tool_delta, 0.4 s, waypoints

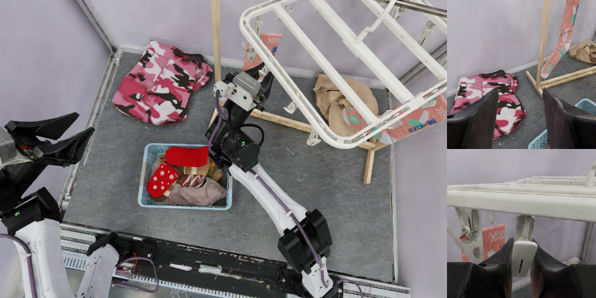R 99 435 312, 55 -43 71, 80 1 -61, 16. L -315 485 200, 63 -18 75, 77 0 -64, 48. Camera 858, 0 96 28, 100 0 0

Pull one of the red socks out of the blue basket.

R496489507496504495512 L501501500500499500499
